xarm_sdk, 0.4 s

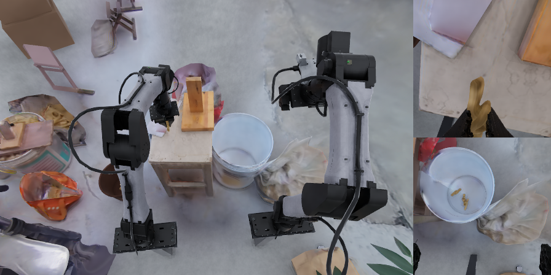R 277 -275 312, 46 -1 -89, 0 -100 1, 94. L 391 139 100, -2 1 -100, 15 -99 -1, 12. Camera -141 19 834, 53 -3 -85, -10 -100 -2
right.set_servo_cartesian([277.0, -274.9, 311.7, 179.6, -27.2, 0.0])
right.set_gripper_position(850)
left.set_servo_cartesian([390.6, 138.8, 100.4, -179.5, 0.9, 8.4])
left.set_gripper_position(111)

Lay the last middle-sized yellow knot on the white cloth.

right.set_servo_cartesian([276.9, -274.8, 311.9, 179.6, -27.2, 0.0])
left.set_servo_cartesian([421.4, 160.0, 94.2, -179.3, 0.7, 23.6])
left.set_gripper_position(103)
